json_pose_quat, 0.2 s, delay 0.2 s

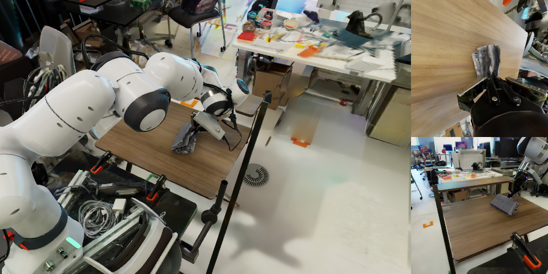R 656 -69 80, -11 55 -83, -12 82 56, 9. Camera -90 -563 946, 60 35 -71, 50 -87 -1
{"arm": {"position": [0.656, -0.069, 0.080], "rotation": [0.038, 0.073, -0.953, -0.293], "gripper": 0.009}}

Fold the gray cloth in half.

{"arm": {"position": [0.672, -0.076, 0.072], "rotation": [0.031, 0.080, -0.939, -0.333], "gripper": 0.000}}
